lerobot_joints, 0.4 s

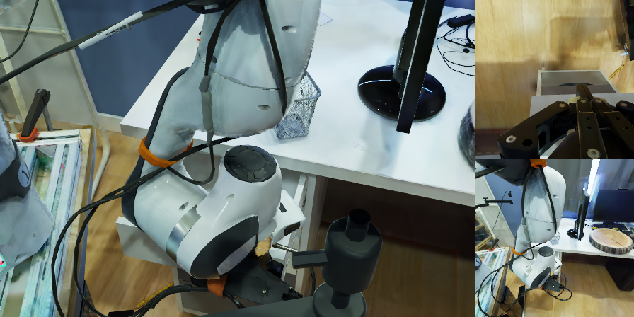R joints -9 54 -7 -139 -53 199 -28, 356 -2 -89, 1 15 -99, -92 38 4, 0. Camera 280 -536 708, 9 73 -68, 99 -12 0
{"j1.pos": -8.5, "j2.pos": 53.9, "j3.pos": -7.4, "j4.pos": -139.0, "j5.pos": -53.1, "j6.pos": 198.6, "j7.pos": -28.0, "grip.pos": 0}

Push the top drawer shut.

{"j1.pos": -9.8, "j2.pos": 59.5, "j3.pos": -3.6, "j4.pos": -133.9, "j5.pos": -50.2, "j6.pos": 200.4, "j7.pos": -30.1, "grip.pos": 0}
